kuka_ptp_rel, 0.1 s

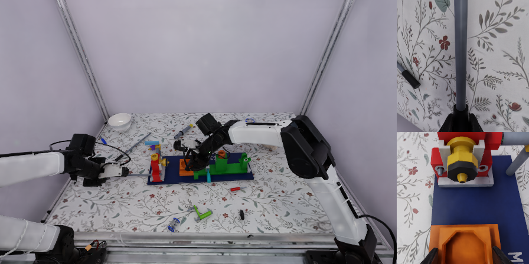R joints 46 134 105 -28 -31 -39, 333 67 69, -3 69 -73, 100 6 1, 50. L joints -1 75 33 -22 3 86, 283 383 53, 46 -6 -89, -89 -3 -45, 13. Camera -173 6 660, 77 2 -64, 1 -100 -2

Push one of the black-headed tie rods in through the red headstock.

R: GRIP(7.2)
L: PTP_REL {A1 -0.06, A2 0.19, A3 0.28, A4 -0.30, A5 -0.07, A6 -0.11}
L: GRIP(0.0)
